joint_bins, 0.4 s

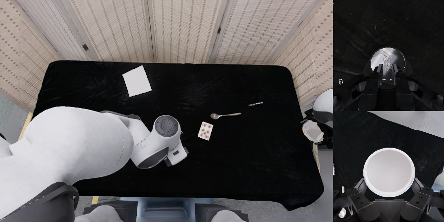R joints -15 -7 -25 -142 -5 135 -9, 358 -542 205, 0 0 -100, -95 -32 0, 81. L joints -9 9 -27 -157 15 164 51, 302 2 49, -1 0 -100, -57 82 0, 18. Camera 133 -9 861, 41 2 -91, 4 -100 -1

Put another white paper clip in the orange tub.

128 128 128 128 128 128 128 126 134 97 110 128 74 101 167 59
